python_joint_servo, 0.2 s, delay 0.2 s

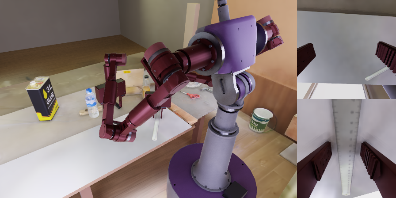R joints 160 -116 -139 -58 31 103 103, 283 165 37, -12 11 -99, -70 -71 0, 42. L joints 34 67 -64 -111 -41 128 -42, 379 421 158, -1 2 -100, 3 -100 -2, 92. Camera -460 801 804, 67 -51 -55, -61 -79 0
right.servo_j([2.791, -2.019, -2.419, -1.004, 0.544, 1.805, 1.802])
right.gripper.move(0.042)
left.servo_j([0.598, 1.168, -1.118, -1.945, -0.720, 2.239, -0.729])
left.gripper.move(0.092)

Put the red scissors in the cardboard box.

right.servo_j([2.815, -2.017, -2.422, -1.025, 0.572, 1.836, 1.823])
